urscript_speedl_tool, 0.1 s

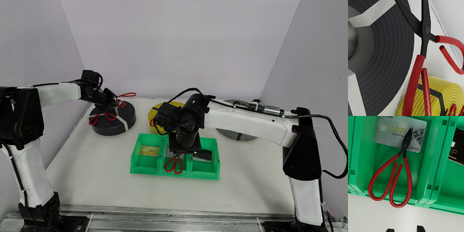R 34 499 383, -5 96 27, 100 3 9, 17. L -287 511 685, 37 72 59, 58 -68 46, 8. Camera 662, 1 65 76, 100 -1 0

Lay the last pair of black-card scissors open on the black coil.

speedl(in_tool([-0.012, 0.006, 0.008, 0.00, 0.00, 0.00]), a=5) # right
rq_move(212) # right
speedl(in_tool([-0.004, -0.069, 0.074, 0.06, 0.03, -0.07]), a=5) # left
rq_move(255) # left
